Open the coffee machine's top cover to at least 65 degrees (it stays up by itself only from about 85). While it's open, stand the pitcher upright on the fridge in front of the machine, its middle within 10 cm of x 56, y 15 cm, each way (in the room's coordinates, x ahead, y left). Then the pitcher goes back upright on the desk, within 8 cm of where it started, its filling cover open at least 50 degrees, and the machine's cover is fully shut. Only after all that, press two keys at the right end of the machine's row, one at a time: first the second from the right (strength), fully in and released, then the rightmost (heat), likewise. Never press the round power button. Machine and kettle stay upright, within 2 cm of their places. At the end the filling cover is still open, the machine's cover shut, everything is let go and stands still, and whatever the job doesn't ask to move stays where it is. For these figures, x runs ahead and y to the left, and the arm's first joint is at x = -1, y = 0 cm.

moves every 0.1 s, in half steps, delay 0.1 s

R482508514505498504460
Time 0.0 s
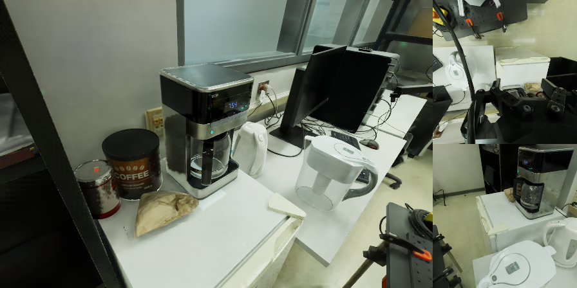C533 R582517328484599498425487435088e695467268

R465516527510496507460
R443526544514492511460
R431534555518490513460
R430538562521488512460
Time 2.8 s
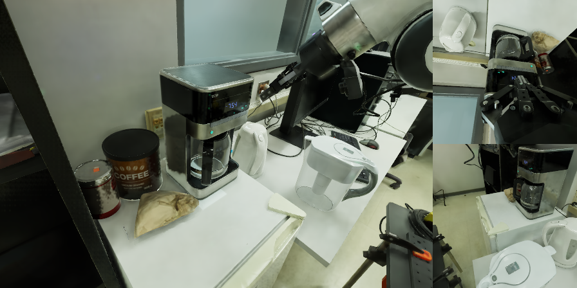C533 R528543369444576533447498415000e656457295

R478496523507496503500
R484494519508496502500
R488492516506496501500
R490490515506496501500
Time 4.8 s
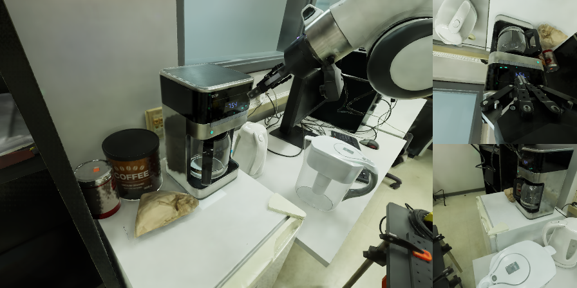C533 R521546377443574535448500414000e648459301

R465506527
R470500525
R477488520
R484480515
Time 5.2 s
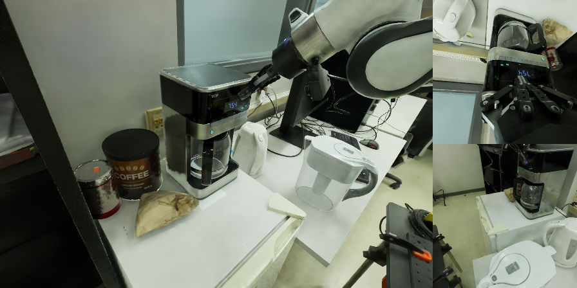C533 R517547380442574535448500415000e644460304

R488470512
R488460512
R487450514
R487442514
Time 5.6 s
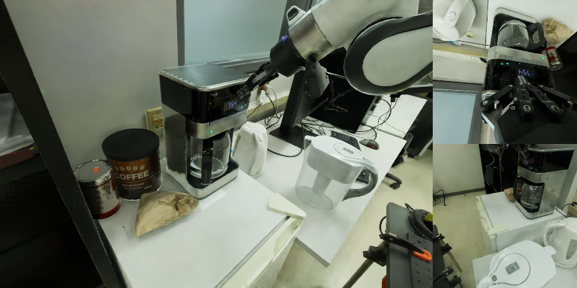C533 R516545380443575535448500415000e644460305

R486432515
R487426518
R482406523
R478390527501500503500
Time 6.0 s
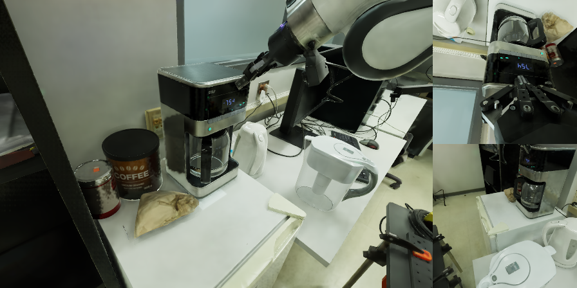C533 R514539382443574535447500415000e644460304

R472370535504500506500
R467362537505502509500
R454366549506502510500
R443374559506502512500
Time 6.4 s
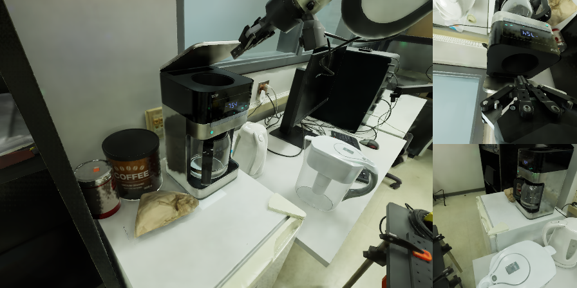C533 R508519389439569539446500416000e644460305

R435402566506502512500
R430430571505502509500
R428450572505502509500
R445472554
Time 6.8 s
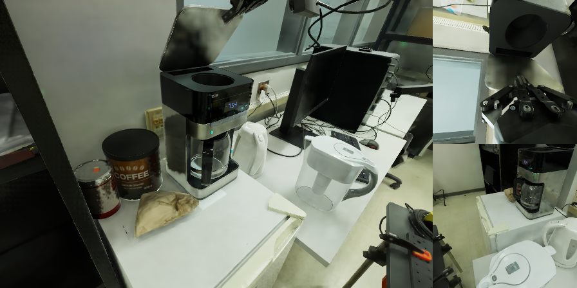C533 R500504397435563543444499417000e640462309

R443478554505502504500
R443480553505502504500
R444480551505502504500
R454486540
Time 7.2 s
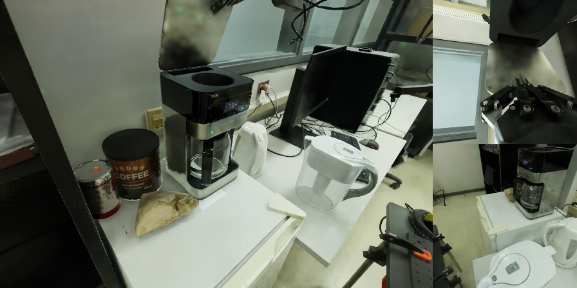C533 R494502404434560545444499417000e634465314

R458490535504500502500
R463492531
R465492526502500501500
R469494523
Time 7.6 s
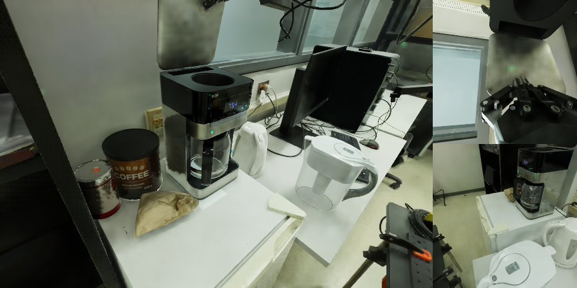C533 R489500410432558546443499418000e630469318

R474496516503500499500
R478498514
R479500512
R479500512501500498500
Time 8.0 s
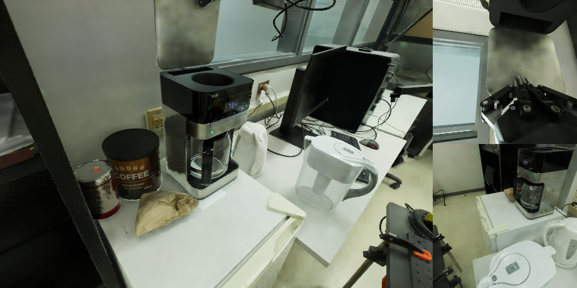C533 R486499413432556547443499418000e626471320

R479500512
R483500507
R488500503
R492500498
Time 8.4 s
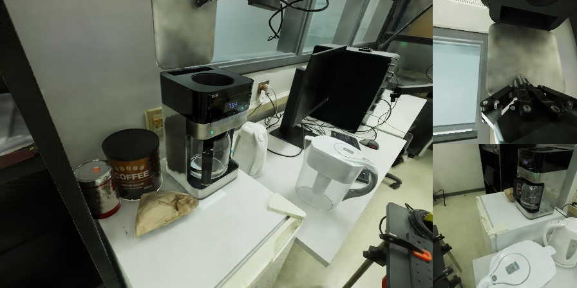C533 R484499415431555547443499418000e625473322

R494500495
R495500493
R496502494
R497502496
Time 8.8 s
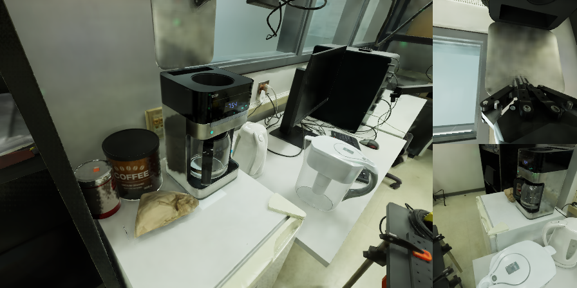C533 R484499415432556547443500418000e624473322

hold
hold
hold
hold
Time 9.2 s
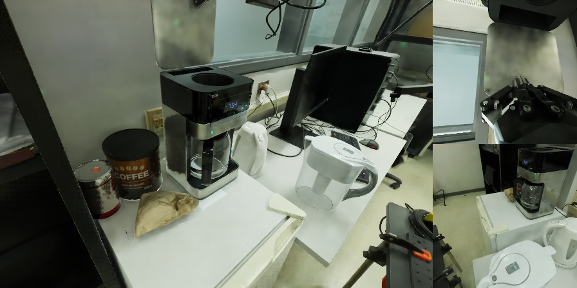C533 R483499415432557547443500418000e623474322

hold
hold
R522502486501496494540
R542502474502492487540
R567504457504488478539
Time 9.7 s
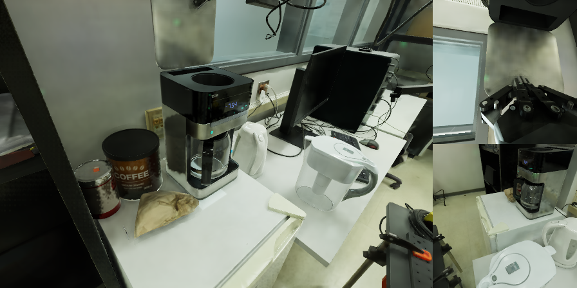C533 R484500415433557547443501418007e624473321

R589504441502484472530
R604504428501484470521
R613510422500482467513
R619518420501482465500
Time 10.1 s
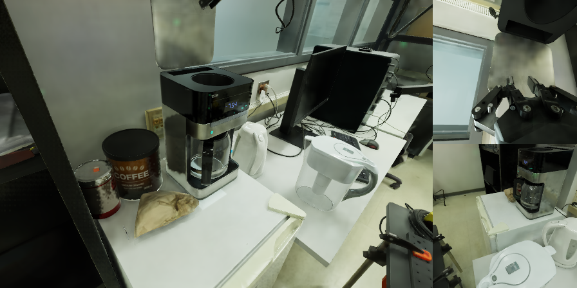C533 R491499410438564545449510415039e629469318

R618526421501480465500
R618536426501480465500
R616542430501480465500
R614546435502482468500
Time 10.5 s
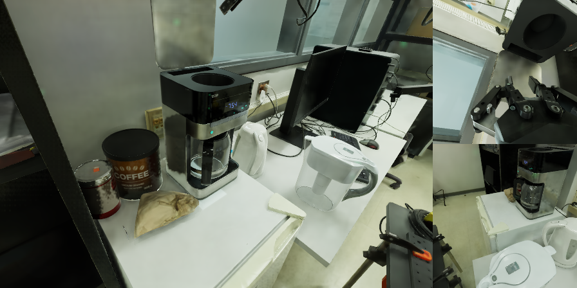C533 R506502402447575540460520411042e639463311

R609552440502482468500
R608558446502480468500
R608562450502480468500
R609566455504482469500
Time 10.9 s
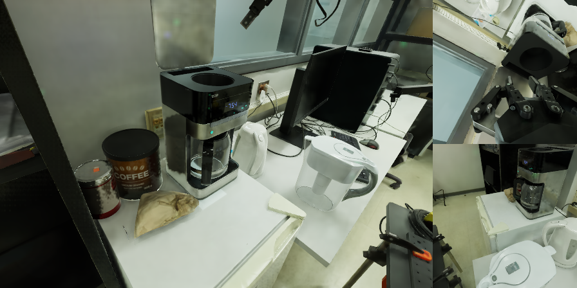C533 R517508397455581537470526408042e645460306

R607566458504482469500
R609568459505482467500
R586550468505486476500
R587548471508486475500
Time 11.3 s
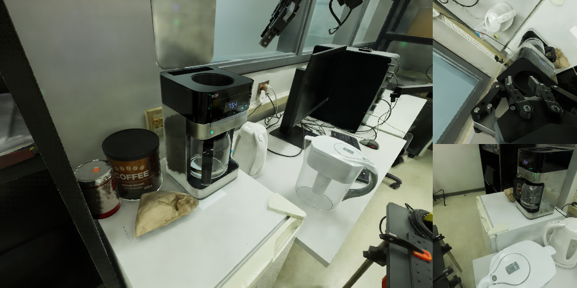C533 R529517393465587534482529406042e649458302

R589550472509486473500
R599558470508484470500
R581546475507486477500
R586546475507486477500
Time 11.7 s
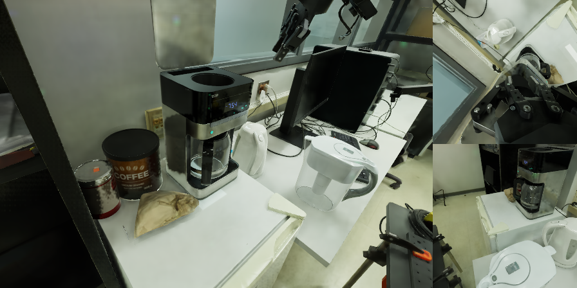C533 R538524390474591534491533406042e652458299

R590548475506484474500
R598556472508484470500
R581544475507486477500
R584546474507486477500
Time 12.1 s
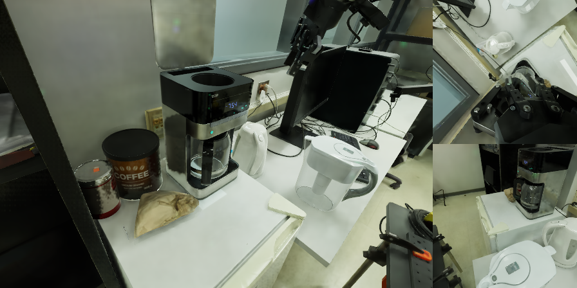C533 R548531388483593533502534406042e655457297

R588548474508484475500
R598554472508484470500
R580542477507486477500
R581544475507486477500
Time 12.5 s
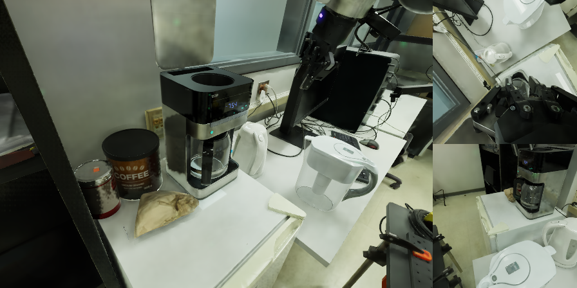C533 R557538386493594534512535407042e658457295

R586546473508484475500
R596554471507482472500
R578542476506486478500
R581542475507486477500
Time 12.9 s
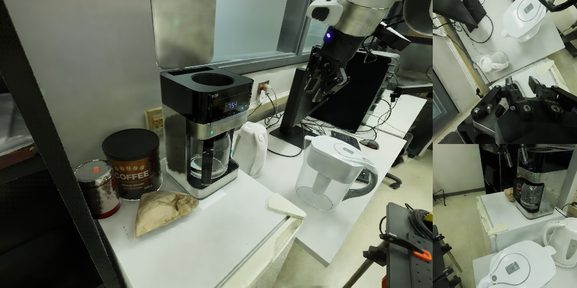C533 R566545383502594535522534408042e660457293

R586544475508484475500
R595552473508482470500
R577540475506486478500
R579542474507484477500
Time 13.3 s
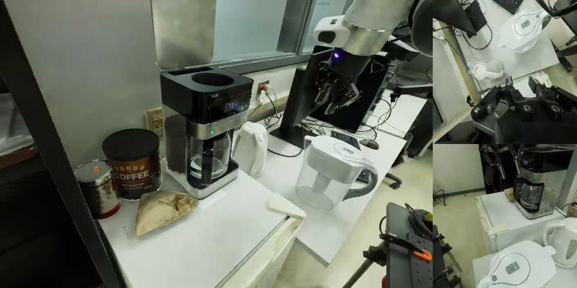C533 R576552381511592537531532411042e662457291

R584542474508484475500
R594550472508482470500
R577540475506486478500
R577540473506484478500
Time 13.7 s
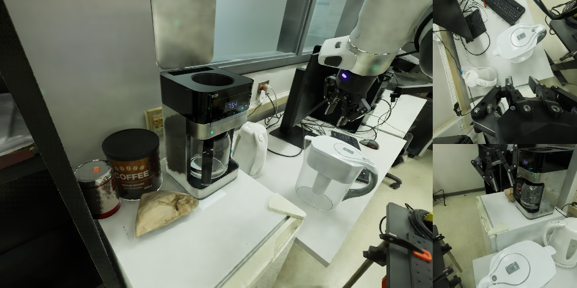C533 R585559379520590539541528413042e663457289

R581542475507482477500
R591548473507480472500
R577538475506484478500
R578540476507484477500
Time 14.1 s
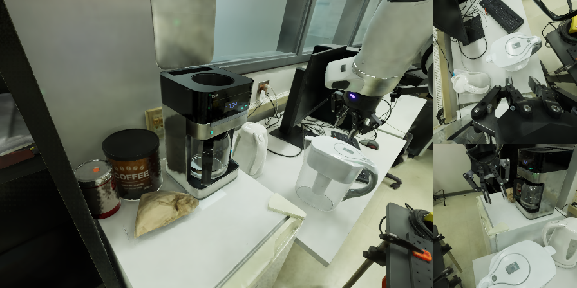C533 R594565377528586542549524416042e664457288

R580542477508484475500
R590548475508482470500
R573538478506486478500
R575540478506486478500
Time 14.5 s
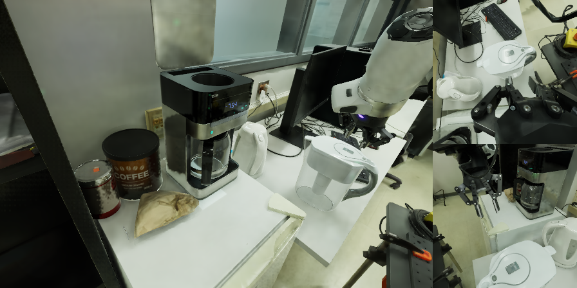C533 R603572375536582545558518420042e664457287

R578544480507484477500
R588552478507482472500
R571542481506488478500
R569544482507488481500
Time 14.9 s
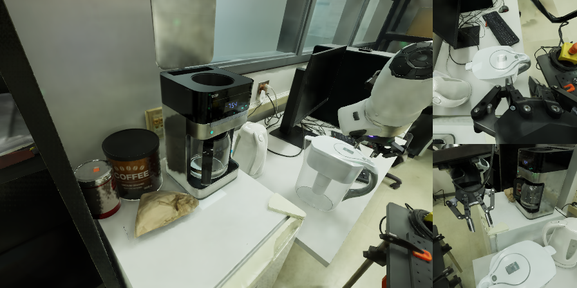C533 R614579372543576549566510426042e664457287

R562544488507490481500
R559546488507490481500
R554546489505492485500
R545540489504492487500
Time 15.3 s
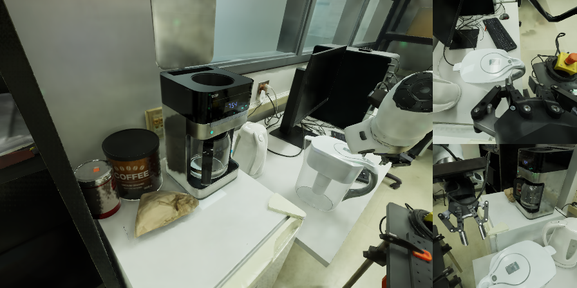C533 R620584372547571552570505429042e662457288

R534530490504494491500
R529524490505496494500
R527522491504496495500
R529522492504496495500
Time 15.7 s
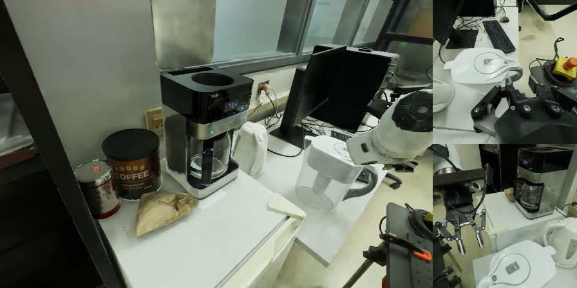C533 R624587372549568554573502431042e660457290

R529522490504496495500
R529524490504496495500
R529524490504496495500
R525520490504498495500
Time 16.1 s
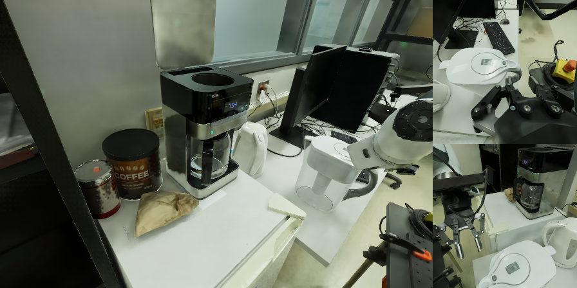C533 R626589372550566556574500433042e659457291

R520516490
R516512490
R513510491
R512508493
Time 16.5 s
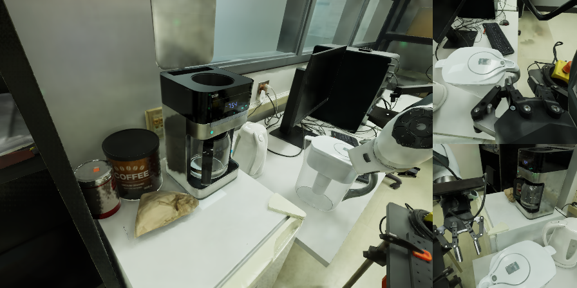C533 R627590371551565556574499433042e658457292

R512508493
R510506494
R504504495
hold
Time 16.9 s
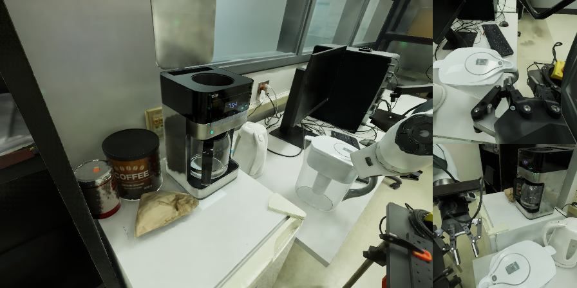C533 R629591371552564557574500433042e658457292

hold
R496498500
R496498500
hold
hold
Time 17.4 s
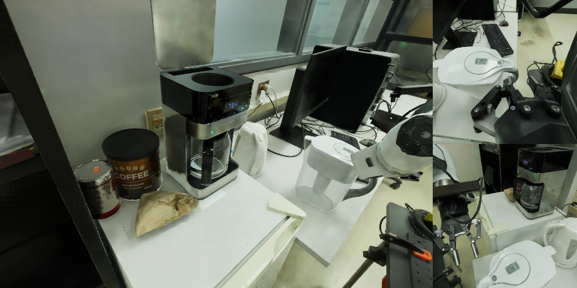C533 R629592370552564557574500433042e658457292

hold
hold
hold
hold
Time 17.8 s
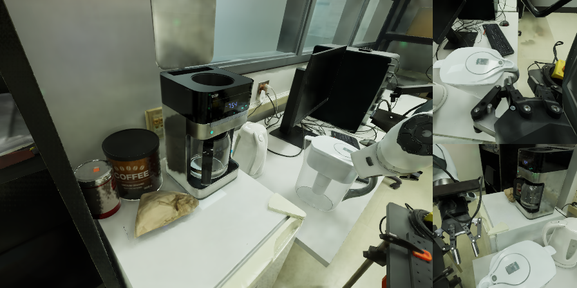C533 R629591371551564557574501433042e658457291

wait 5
R507524503503500495500
R515548505510500489500
R522576509516500485500
R526598510520502481500
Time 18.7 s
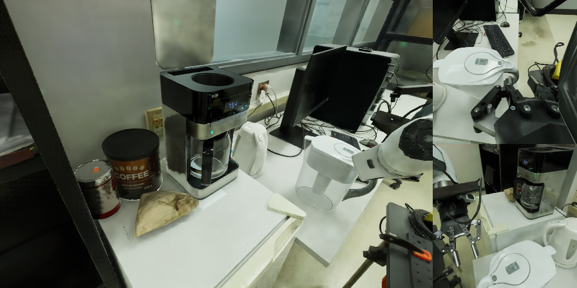C533 R630593371551562559575501434042e656457294

R522598510519504480500
R515602519514504485500
R507600528511504490500
R499580529510504494500
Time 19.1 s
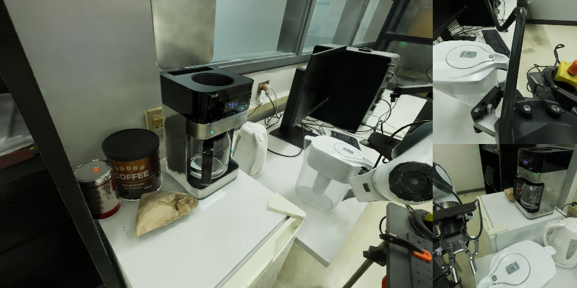C533 R636605371555554563576500435042e645460307

R508570535507504495500
R512558539506504496500
R512544539506504496500
R517532539506504496500
